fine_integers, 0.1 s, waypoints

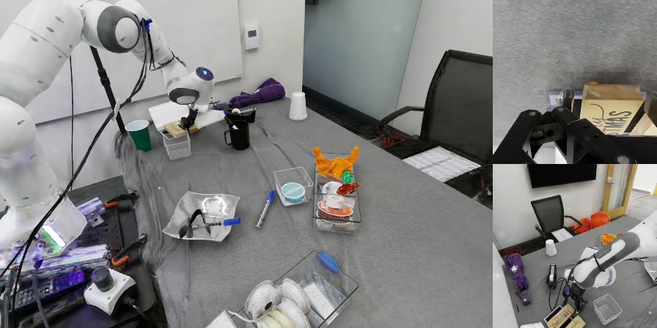R 525 476 24, -10 51 -86, -98 -18 1, 70. Camera 252 -727 635, 33 75 -57, 89 -44 -7
52546,47614,2437,-20987,17650,5953,6951

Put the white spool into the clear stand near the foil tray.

52586,47019,6335,-20932,17635,5919,6941
